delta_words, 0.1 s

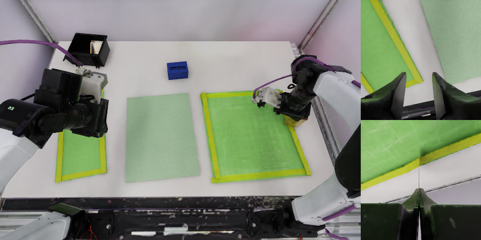R 403 632 331, 13 99 8, 32 -12 94, 1. L -232 539 253, 12 86 50, 97 0 -24, 35. Camera 709, 1 89 45, 100 -1 0

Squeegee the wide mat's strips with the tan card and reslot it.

R left 2 up 3 near 2 tipaway 1 close 1 L right 0 tipaway 0 open 1
